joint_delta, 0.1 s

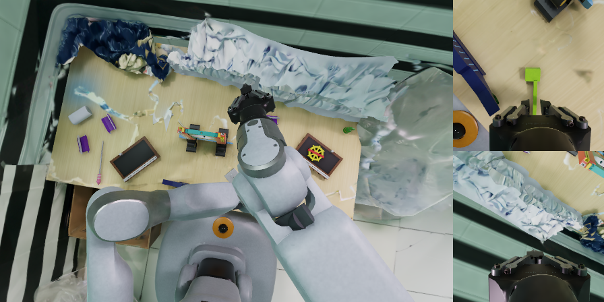R joints -101 -78 75 83 -28 36 -22, 661 4 464, 69 16 -71, -42 89 -21, 0. L joints 146 85 -86 -91 148 -33 -51, 397 -52 18, 1 2 -100, 75 -66 0, 20. Camera 473 15 987, 6 2 -100, 15 -99 -1

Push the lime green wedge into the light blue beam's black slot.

L504501504505501502504499
